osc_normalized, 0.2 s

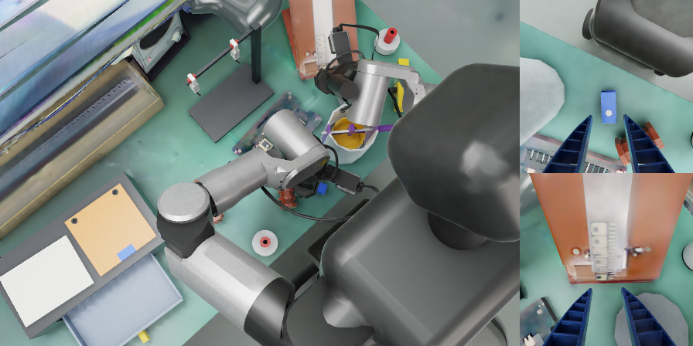R 361 -240 64, 48 -26 -84, -48 -88 0, 38. L 186 -22 66, -22 -12 -97, -46 89 0, 40. Camera 124 212 1202, 14 -13 -98, -67 -74 0

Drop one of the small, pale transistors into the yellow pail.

[0.007, 0.007, -0.002, 0.006, 0.006, -0.001, 0.25, 0.003, -0.002, 0.006, 0.000, 0.000, 0.000, 0.21]
